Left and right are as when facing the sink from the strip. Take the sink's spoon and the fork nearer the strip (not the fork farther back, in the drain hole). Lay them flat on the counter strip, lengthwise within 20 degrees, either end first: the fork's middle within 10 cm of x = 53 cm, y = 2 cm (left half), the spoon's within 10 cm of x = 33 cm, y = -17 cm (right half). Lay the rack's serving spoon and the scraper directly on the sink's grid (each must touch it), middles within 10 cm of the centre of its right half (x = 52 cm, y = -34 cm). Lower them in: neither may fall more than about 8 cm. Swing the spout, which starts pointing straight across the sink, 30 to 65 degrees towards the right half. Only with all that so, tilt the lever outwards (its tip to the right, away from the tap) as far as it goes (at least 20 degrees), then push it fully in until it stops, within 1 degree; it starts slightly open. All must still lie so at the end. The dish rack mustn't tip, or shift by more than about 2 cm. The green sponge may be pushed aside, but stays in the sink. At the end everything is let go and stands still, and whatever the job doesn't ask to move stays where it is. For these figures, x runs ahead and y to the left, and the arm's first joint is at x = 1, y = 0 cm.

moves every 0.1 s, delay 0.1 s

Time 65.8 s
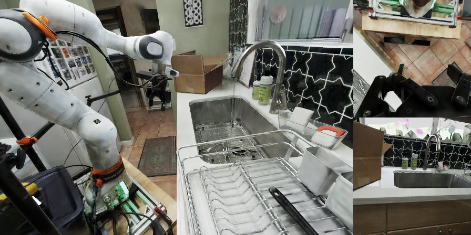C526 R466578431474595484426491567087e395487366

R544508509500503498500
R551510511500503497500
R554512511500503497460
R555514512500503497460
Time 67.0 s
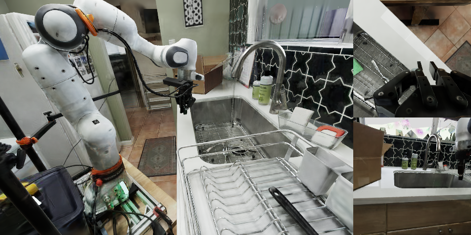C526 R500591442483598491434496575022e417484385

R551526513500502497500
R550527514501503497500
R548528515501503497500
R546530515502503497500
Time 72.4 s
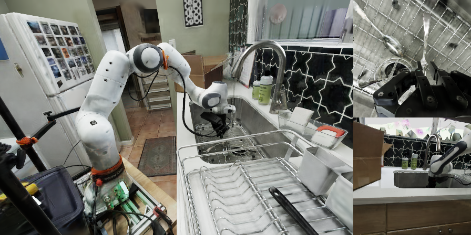C526 R549648460499600499447500585023e462515419

R490529500
R493528501
R496524502
R498520502
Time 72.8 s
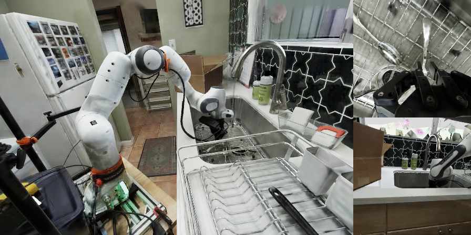C526 R546655460499600499447500585023e463517420

R499517502
R499512502
R500512502
R500512502
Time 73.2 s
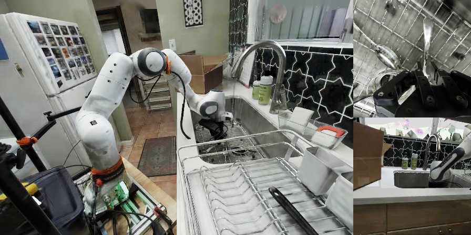C526 R546658460499600499447500585023e464519421

R501513502
R501514502
R501511502
R502509503
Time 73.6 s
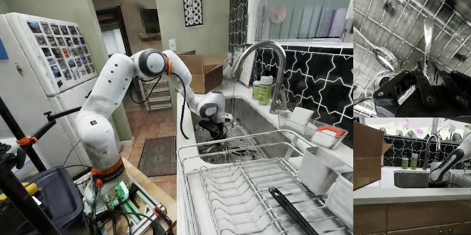C526 R545660459499600499447500585023e465519421

R502506503
R502505503
R502505503501500499477
R502505503501500499477
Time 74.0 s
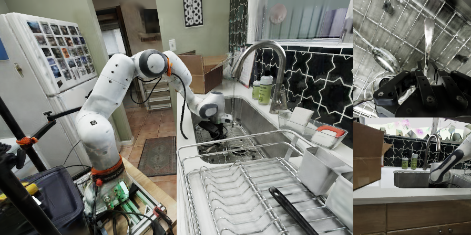C526 R545661460499600499448500585020e465520421

R502504502501500499480
R502503501501500500489
R501503501500500500494
R501503501500500500494
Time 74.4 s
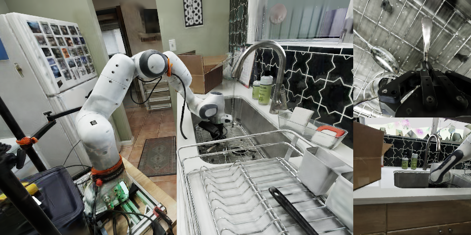C526 R546661460500600500448500585006e465519421

R501503501500499500494
R501503501
R501503501
R501503501
R501503501
R501503501
R501503501
R501503501
R501503501
R501503501
R501503501
R501503501
R501503501
R501489501
R501475501
R502455502500496500494
R502436502500493502494
R499420503499485504494
R497410503499478505494
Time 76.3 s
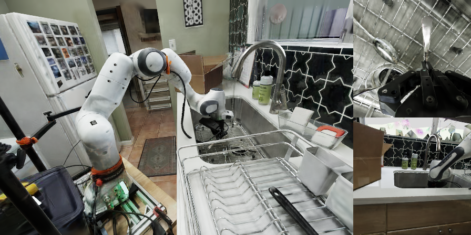C526 R549648464500600501442499581006e462515419

R491410503499474505494
R486415502498472504494
R475420502498471503494
R466424502498471503494
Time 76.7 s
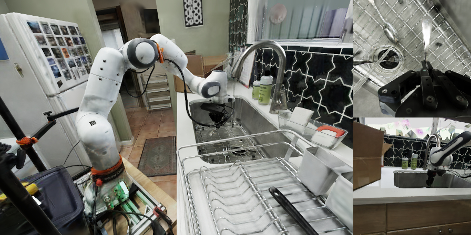C526 R547625468497600502423496563006e455506414

R453428502498471502494
R444431501498471500494
R440443497497474499494
R438454493497478499494
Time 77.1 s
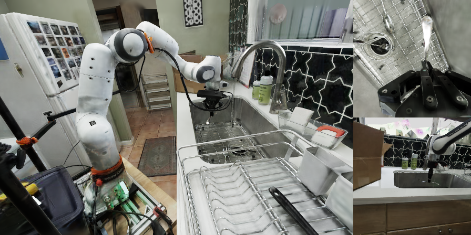C526 R535607474497600503409496541006e446498409

R439464491497480499494
R452474487497485500494
R453480486497486499494
R451482487496485499494
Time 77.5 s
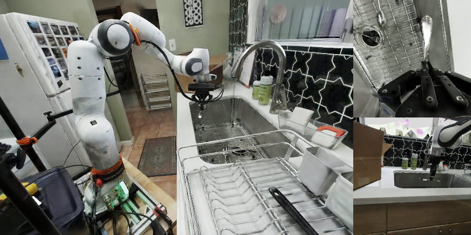C526 R524601476497600503404496528006e438492405

R446483490497483498494
R454484490497486498494
R453488491497486498494
R455492490498486497494
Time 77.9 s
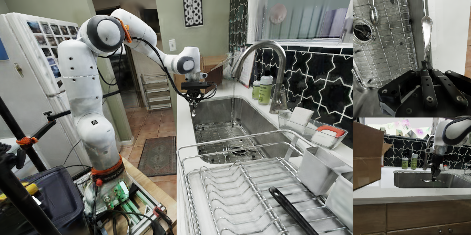C526 R512598479497600502401497515006e431489402

R455496490498486497494
R460497490498488497494
R469502488498491497494
R479506487499493497494
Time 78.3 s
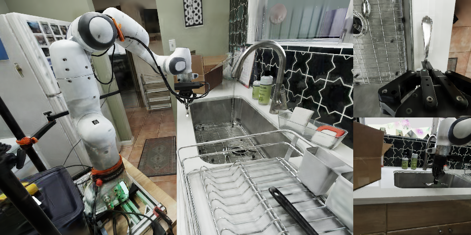C526 R501600480498600501400498504006e426487400

R485509486499494497494
R489509486498495498494
R490507487498496498494
R492505488498497498494
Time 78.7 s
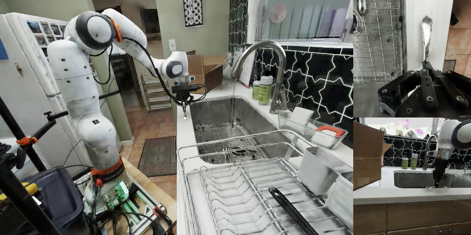C526 R498603480498600501400498502006e425487399

R494505489498497498494
R495506489498497498494
R496507490498497498494
R497505491498497498494
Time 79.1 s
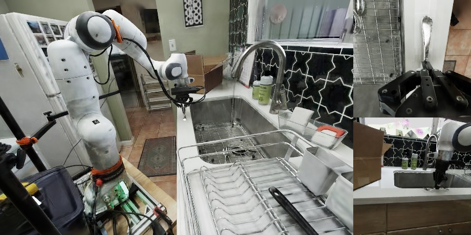C526 R498605479499600501400499501006e425487400

R497502491498498499494
R497500491498498499518
R497499491498498499518
R497499491498498499518
